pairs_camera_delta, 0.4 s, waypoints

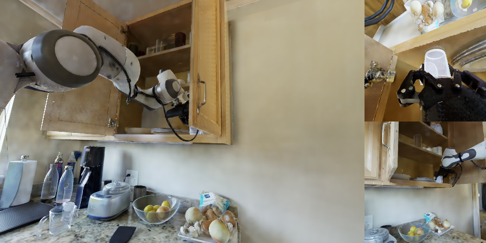R 81 36 821, 50 79 35, -67 11 73, 71. Camera 446, 4 -98 17

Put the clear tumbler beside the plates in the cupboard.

position x=+0 y=+2 z=+4 rotation rx=+0.6 ry=-0.4 rz=+0.0 grip=-40
